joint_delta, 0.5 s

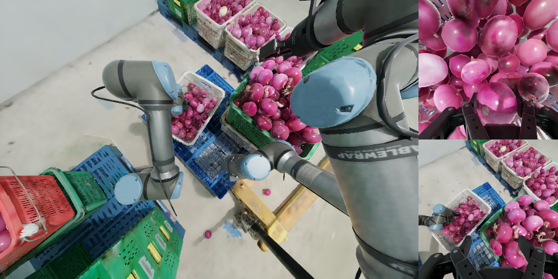R joints -72 -54 -112 -78 84 14, 371 -324 1056, 47 1 -88, 3 -100 0, 88. L joints -98 -150 -104 -14 90 152, 557 61 378, 0 -1 -100, -35 94 -1, 68. Camera 56 -33 1381, 19 -9 -98, -15 -99 7

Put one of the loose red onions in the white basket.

L500493504505500500460
